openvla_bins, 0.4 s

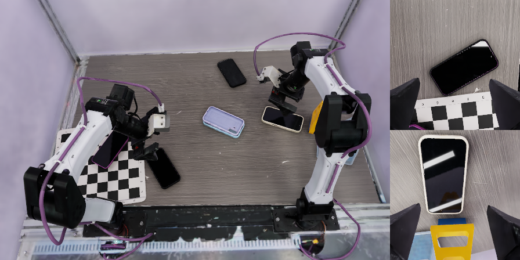R 332 -98 1026, -20 35 91, 36 -84 40, 89. L -122 46 906, 71 35 61, 2 86 -52, 89. Camera 948, -4 -50 -86

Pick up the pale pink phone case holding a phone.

128 129 129 127 128 128 255 128 128 128 130 128 128 254
